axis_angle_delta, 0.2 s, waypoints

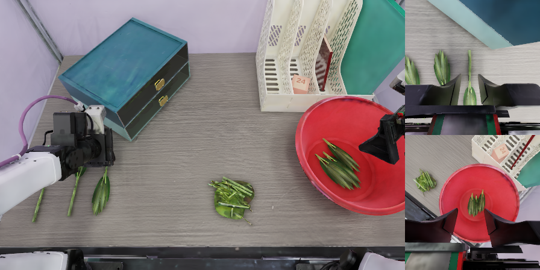R 276 -364 214, 56 48 -68, 64 -77 -1, 71. L 311 304 38, 58 0 -82, 1 -100 0, 41. Camera -7 4 707, 50 2 -86, 1 -100 -2

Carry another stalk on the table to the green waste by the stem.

right position: 0.0 0.0 0.0; rotation: 0.59 0.68 -0.43 0.1; gripper: 7.2
left position: -0.2 0.0 -1.8; rotation: 0.10 0.99 0.12 1.2; gripper: 4.0
